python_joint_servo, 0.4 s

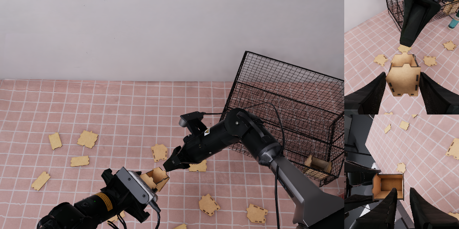R joints 24 101 -79 48 68 -27, 270 6 201, -19 68 -71, 51 -55 -66, 20. L joints -43 61 -38 -15 22 15, 218 72 201, 51 -54 -67, -73 -68 -1, 51. Camera 18 8 939, 47 0 -88, 0 -100 1
right.servo_j([0.426, 1.757, -1.376, 0.842, 1.194, -0.474])
right.gripper.move(0.020)
left.servo_j([-0.749, 1.067, -0.663, -0.265, 0.381, 0.268])
left.gripper.move(0.051)

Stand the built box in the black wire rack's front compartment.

right.servo_j([0.474, 1.786, -1.329, 0.893, 1.106, -0.514])
left.gripper.move(0.040)
